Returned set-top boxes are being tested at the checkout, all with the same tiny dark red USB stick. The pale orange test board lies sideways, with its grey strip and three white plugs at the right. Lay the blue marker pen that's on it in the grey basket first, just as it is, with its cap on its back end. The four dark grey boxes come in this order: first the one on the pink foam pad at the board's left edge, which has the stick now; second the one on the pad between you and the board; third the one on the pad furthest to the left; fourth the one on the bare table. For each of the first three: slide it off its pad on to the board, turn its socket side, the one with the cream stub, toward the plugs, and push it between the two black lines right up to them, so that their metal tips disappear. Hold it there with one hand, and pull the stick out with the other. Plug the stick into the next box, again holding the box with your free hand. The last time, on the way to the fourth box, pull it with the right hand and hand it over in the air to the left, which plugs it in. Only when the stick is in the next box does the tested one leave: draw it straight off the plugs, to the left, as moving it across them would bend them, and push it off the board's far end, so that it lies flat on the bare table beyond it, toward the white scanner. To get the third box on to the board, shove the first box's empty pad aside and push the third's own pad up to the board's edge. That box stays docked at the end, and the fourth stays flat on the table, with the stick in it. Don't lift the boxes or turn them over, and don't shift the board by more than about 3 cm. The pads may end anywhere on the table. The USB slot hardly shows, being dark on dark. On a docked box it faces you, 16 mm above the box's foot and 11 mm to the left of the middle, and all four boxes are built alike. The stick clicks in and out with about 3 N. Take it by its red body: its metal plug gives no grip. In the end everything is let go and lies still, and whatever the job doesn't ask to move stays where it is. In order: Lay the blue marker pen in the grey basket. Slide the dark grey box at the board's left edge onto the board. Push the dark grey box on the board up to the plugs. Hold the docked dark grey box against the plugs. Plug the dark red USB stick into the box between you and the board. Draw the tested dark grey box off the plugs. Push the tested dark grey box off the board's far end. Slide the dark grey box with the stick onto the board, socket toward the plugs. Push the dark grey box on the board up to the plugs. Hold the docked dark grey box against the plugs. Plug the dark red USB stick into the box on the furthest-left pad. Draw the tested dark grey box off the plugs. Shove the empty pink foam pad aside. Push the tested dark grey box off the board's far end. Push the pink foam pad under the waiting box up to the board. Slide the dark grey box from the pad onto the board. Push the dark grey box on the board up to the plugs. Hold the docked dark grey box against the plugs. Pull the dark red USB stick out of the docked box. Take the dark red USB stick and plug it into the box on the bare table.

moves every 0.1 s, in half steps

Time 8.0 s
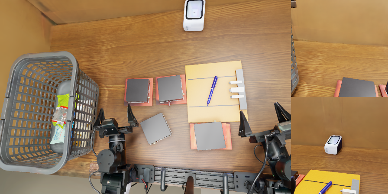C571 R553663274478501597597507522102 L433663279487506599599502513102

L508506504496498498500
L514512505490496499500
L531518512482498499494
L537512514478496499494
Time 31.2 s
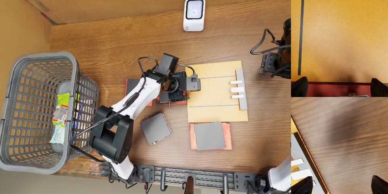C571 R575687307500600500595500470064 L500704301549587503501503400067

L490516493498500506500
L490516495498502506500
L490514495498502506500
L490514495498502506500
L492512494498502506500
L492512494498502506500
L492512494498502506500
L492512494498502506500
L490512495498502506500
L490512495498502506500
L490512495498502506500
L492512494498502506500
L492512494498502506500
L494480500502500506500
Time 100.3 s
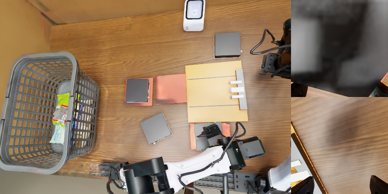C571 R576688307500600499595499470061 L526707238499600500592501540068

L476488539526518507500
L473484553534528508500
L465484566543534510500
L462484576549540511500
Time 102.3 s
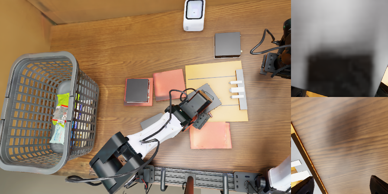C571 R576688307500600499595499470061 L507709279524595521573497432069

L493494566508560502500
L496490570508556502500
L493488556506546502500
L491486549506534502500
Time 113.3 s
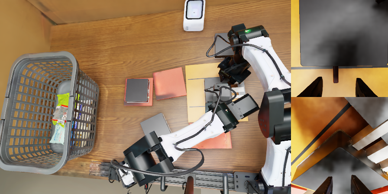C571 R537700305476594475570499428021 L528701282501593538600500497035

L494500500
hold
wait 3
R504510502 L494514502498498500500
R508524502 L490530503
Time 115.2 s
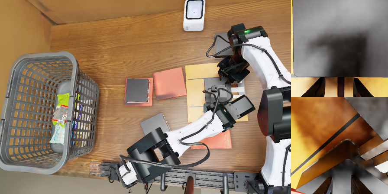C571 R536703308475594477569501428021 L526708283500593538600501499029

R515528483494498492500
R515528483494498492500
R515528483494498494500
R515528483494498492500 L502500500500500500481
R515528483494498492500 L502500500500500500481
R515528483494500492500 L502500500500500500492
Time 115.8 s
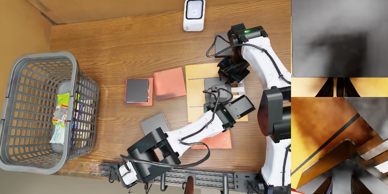C571 R536703308475594477569501428021 L526708282500593538600501499011

R515528483494498492500
R515528483494498492500
R515528483494498492500
R515528483494498494500 L500498502500500500490
R515528483494498494500 L500498502500500500490
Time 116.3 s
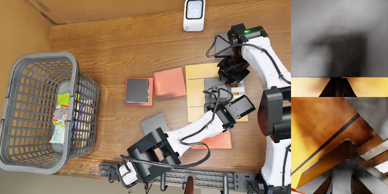C571 R536703308475594477569501428021 L527708282501593538600500498006

R515528483494498492500 L498498502500500500495
R515528483494500492500 L498498502500500500495
R515528483494500492500 L498498502500500500495
R515528483494498492500 L505486490502500498495
R515528483494498492500 L513474477506500494495
R515528483494498492500 L515474471504500494495
R515528483494498492500 L510476467504498494495
R515528483494498492500 L508476460502500494495
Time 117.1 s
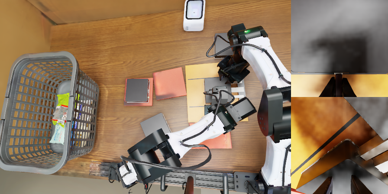C571 R536703308475594477569501428021 L527709281499592539600502498006

R515528483494498492500 L503476452500500494495
R515528483494498492500 L500472466498498496495
R515528483494498494500 L499468478
R515528483494498492500 L505466490500498492495
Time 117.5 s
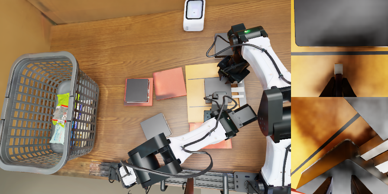C571 R536703308475594477569501428021 L525709276496593537600505498006

R515528483494498492500 L512464493501498488495
R515528483494498492500 L514464495501498488495
R515528483494498494500 L514466495501498488495
R515528483494498494500 L514466495501498488495
R515528483494498492500 L514466495503498488495
R515528483494500492500 L512472495501498490495
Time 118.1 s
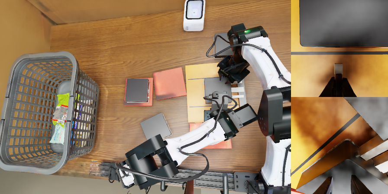C571 R536703308475594477569501428021 L526705276498592538600502499006

R515528483494500492500 L508486494
R515528483494498492500 L504500494
R515528483494498492500 L502504496
R515528483494498492500 L500504496
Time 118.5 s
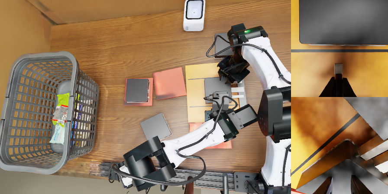C571 R536703308475594477569501428021 L527704275500593538600500499006

R515528483494498494500
R515528483494498494500
R515528483494498492500
R515528483494500492500
R515528483494500492500
R515528483494498492500
R515528483494498492500
R515528483494498492500
R515528483494498492500
R501486490498498494500 L474492503498502504495
R486446495504496494500 L448480507498502508495
R484428495508490498500 L424464504498504506495
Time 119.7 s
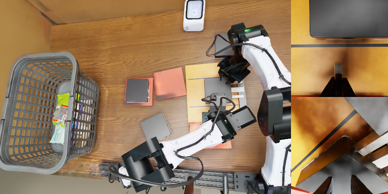C571 R536700307476594476570500428021 L522704274497593536600504498006

R480418495512482501500 L414450504498506498495
R463434486520464507500 L384460504498508498495
R445444489531448514500 L364476501498510498495
R415456488545426522500 L354490502500512500495
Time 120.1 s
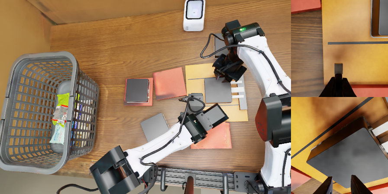C571 R530694307476595481580508440021 L501698273498594535600503498006

R397470483551410527500 L354492502500516500495
R381474480558398531500 L358492501500518498495
R375472481562392531500 L360492501500520498495
R371468483564390533500 L362494499500522500495
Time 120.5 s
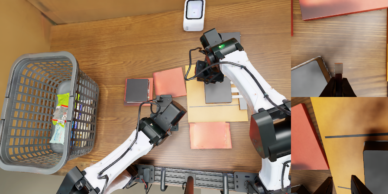C571 R510694309466594499594534491021 L474697273500594535600501497006

R371468483566390533500 L364496497498524500495
R371480481566388533500 L374498499498524500495
R373492479564388533500 L382498496498524500495
R367480483568386533500 L393504492496522500495
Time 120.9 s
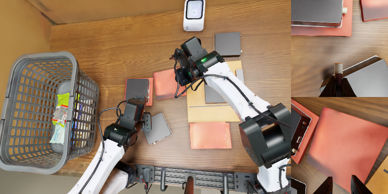C571 R488691311447584509574541553021 L450696273501593536600501497006

R361474489572386534500 L401508489496518500495
R359480491574388534500 L430536496494514498495
R359476493576390536500 L454562500492510498495
R373478485570398532500 L487572513494510498495
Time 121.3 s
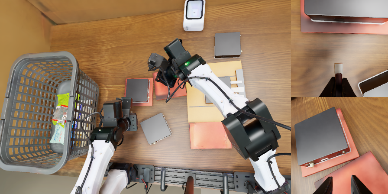C571 R466690313430571504528522593021 L438702274500594534600501496006

R385482480562406529500 L503568518496508498495
R409492485549422523500 L508532534504506498495
R429498488539436518500 L506504542508506498495
R456512492525456511500 L504492534508504498495
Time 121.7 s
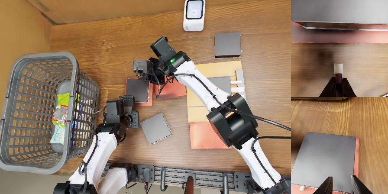C571 R453690314424564493492501600021 L438708277501594534600501495006

R472524493514470505500 L503490528506504498495
R483540487502482500500 L503488526506504498495
R491552480494488498500 L503486526506504498495
R493538478494490498500 L503486524506504498495
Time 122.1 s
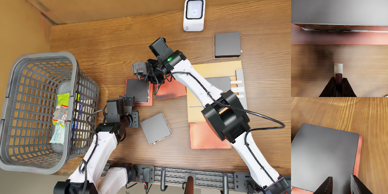C571 R452698314425565489485500599021 L438707278501594535600501495006

R493518480496492500500 L503488524506504498495
R491498484498492502500 L503492518506504500495
R489490485500492504500 L503496510
R489492485500494504500 L500498504
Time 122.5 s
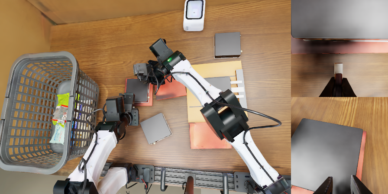C571 R452699314426566487484501599021 L438706280502593537600501493006

R491496484500494502500
R491498486
R493498488
R498498494
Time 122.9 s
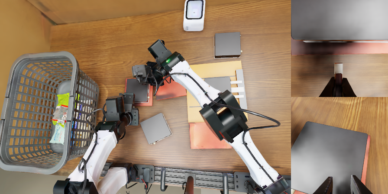C571 R450699312425565486482500598021 L438706280502593537600501492006

hold
hold
hold
R502512500 L498500508
R502526500498502500500 L497502516
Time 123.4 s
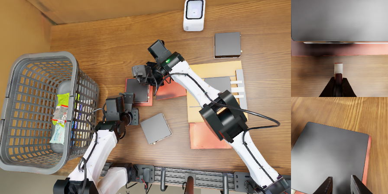C571 R450699312425565486481500598021 L438706281502593537600501492006

R504534502498502498500 L497502522
R510542499496504492500 L499502522
R512544497493504490500 L499502514
R514548493491504490500 L500500506
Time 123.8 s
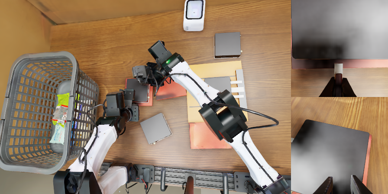C571 R450701312425565486481500598021 L438707284502593537600501492006

R514544495493504490500
R512538495493504490500
R512534495494504492500
R512534497496504492500
R512534497496504492500
R512534497496504492500
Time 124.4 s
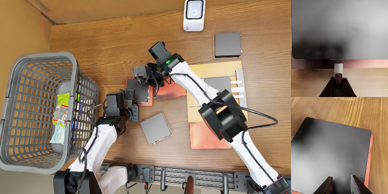C571 R450701312425565485481501598021 L438707284502593537600501492006

R512534495496504492500
R512532495495504490500
R510530495495504490500
R510530495495504490500
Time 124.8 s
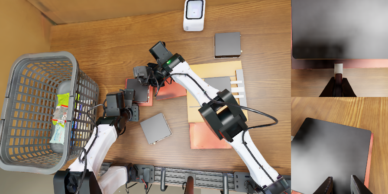C571 R450702312424564485481501598021 L438707284502593537600501492006

R508528498495504490500
R508526498497504490500
R508526498498504492500
R508526498498504492500
R508526498498502492500
R508524498498502492500
R508524498498502492500
R508524498498502492500
R508524498498502492500
R508524498498502492500
R508524498498502492500
R508524498498502492500
R508524498498502492500 L502500504
R508524498498502492500 L506500508500502498495
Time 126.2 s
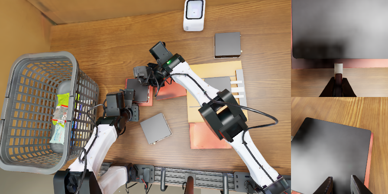C571 R450702312424564485481501598021 L438707284502593537600501492006

R508524498498502492500 L507500512
R508524498498502492500 L505500514
R508524498498502492500 L503500520
R508524498498502492500 L503498524
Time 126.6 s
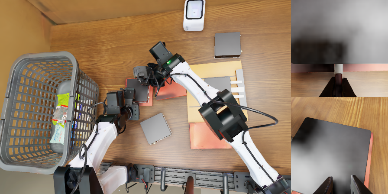C571 R450702312424564485481501598021 L438707286503593536600500492006

R508524498498502492500 L501498528
R508524498498502492500 L501498528502498500495
R508524498498502492500 L501498522
R508524498498502492500 L499498516
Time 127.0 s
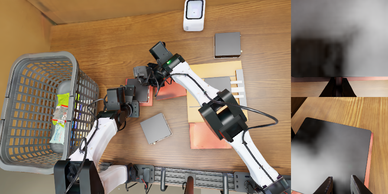C571 R450702312424564485482501598021 L439707288503594535600500492006

R508524498498502492500 L501498512
R508524498498502492500 L501498512
R508524498498502492500 L499498512
R508524498498502492500 L499498512
R508524498498502492500 L501498512
R508524498498502492500 L501498510
R508524498498502492500 L501496510
R508522498498502492500 L501496510
R508524498498502492500 L501496510
R508524498498502492500 L501496510
R508522498498502492500 L501496510
R508524498498502492500 L501496510504500502531
